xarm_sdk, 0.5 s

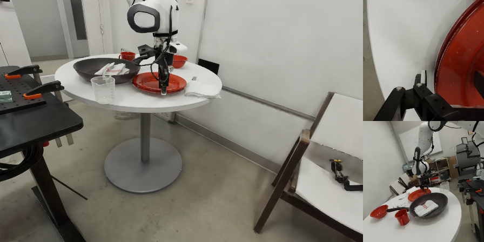R 560 -242 28, 0 0 -100, 59 81 0, 66. Camera 15 -763 336, 69 50 -52, 64 -76 11
arm.set_servo_cartesian([560.4, -241.8, 28.4, -179.9, -0.1, 144.0])
arm.set_gripper_position(632)

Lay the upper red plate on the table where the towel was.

arm.set_servo_cartesian([561.7, -241.5, 28.6, -179.9, 0.0, 144.1])
arm.set_gripper_position(335)
